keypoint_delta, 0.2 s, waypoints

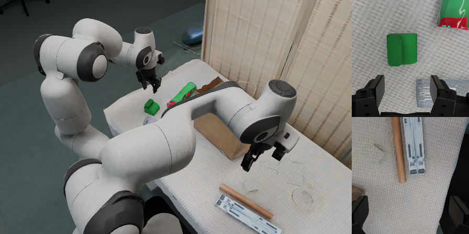R 254 794 479, 0 100 0, -66 0 -75, 85. L -135 984 1010, 1 100 -2, 86 -2 -50, 50. Camera 1170, 0 77 64, 100 0 0

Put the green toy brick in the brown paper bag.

R500500500503500503497500497 L492514510503501502495499506
